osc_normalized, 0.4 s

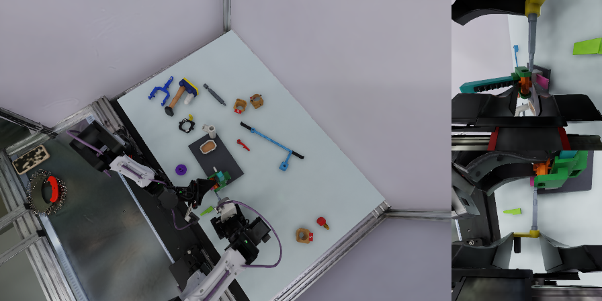R 191 -193 73, -2 69 -72, 99 -8 -11, 60. L 220 -61 75, 77 -54 -33, -37 4 -93, 31. Camera 217 -169 955, 15 21 -97, 81 -59 0

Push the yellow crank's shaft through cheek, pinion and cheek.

[0.035, -0.022, 0.035, -0.008, -0.060, 0.016, -0.12, 0.001, -0.002, 0.001, -0.003, 0.004, -0.007, 0.56]
